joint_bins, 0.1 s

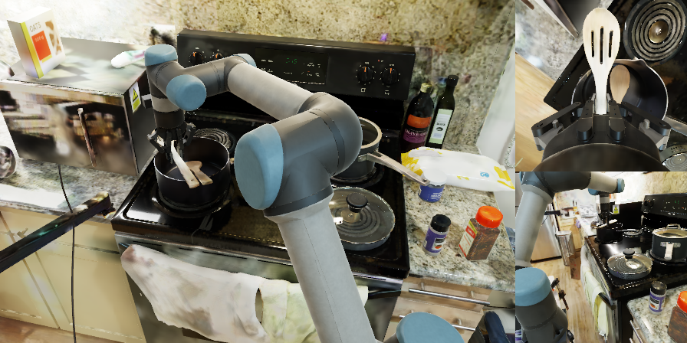R joints -135 -52 58 -96 -90 4, 433 629 114, 0 0 -100, 65 -76 0, 19. Camera -450 209 806, 77 16 -62, 21 -98 0

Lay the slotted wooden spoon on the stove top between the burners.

128 128 127 129 128 128 1
